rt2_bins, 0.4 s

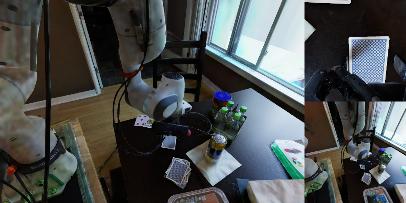R 448 -62 14, -3 -1 -100, -72 70 1, 74. Camera 155 -425 624, 39 67 -63, 85 -53 -3

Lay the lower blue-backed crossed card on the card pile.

0 128 128 128 128 128 128 38
